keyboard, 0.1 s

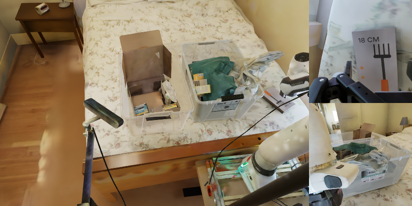R 827 986 757, 37 93 8, -85 37 -38, 80. Camera 1103, 0 82 57, 100 0 0

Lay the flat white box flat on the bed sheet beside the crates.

esc
